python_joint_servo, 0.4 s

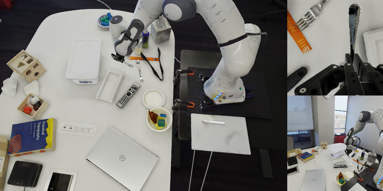R joints -21 47 0 -108 0 155 4, 569 -216 99, -1 0 -100, 44 90 0, 10. Camera 357 577 1176, 4 -45 -89, -100 -10 1
arm.servo_j([-0.363, 0.822, -0.002, -1.888, -0.002, 2.714, 0.073])
arm.gripper.move(0.010)

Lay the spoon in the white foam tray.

arm.servo_j([-0.345, 0.828, 0.015, -1.916, 0.105, 2.807, 0.184])
arm.gripper.move(0.000)
